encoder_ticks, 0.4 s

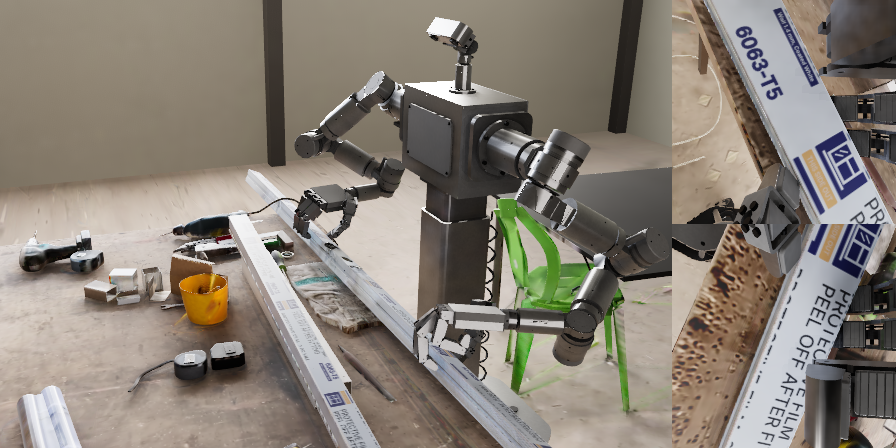R joints -52 58 -52 -115 -82 112 99, 269 -342 53, 27 6 -96, -95 19 -25, 45, tips -59 -63 139, -72 -120 138, -42 -127 131, -6 -90 63. L joints -31 -84 -134 116 -146 -61 -51, 257 437 50, 17 -4 -98, 98 7 17, 45, tips -57 80 130, -66 138 126, -34 140 123, -11 105 32. Camera 943 1678 861, -32 -88 -34, -94 34 0
1459,2705,1451,744,1120,3323,3174,45,-59,-63,139,-72,-120,138,-42,-127,131,-6,-90,63,1701,1090,526,3372,386,1354,1463,45,-57,80,130,-66,138,126,-34,140,123,-11,105,32

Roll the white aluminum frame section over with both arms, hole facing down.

1328,2743,1499,957,947,3394,3166,34,-59,-63,139,-71,-119,138,-42,-126,131,-6,-90,63,1605,1024,550,3176,327,1114,1651,34,-57,80,130,-66,138,125,-34,141,123,-11,105,33
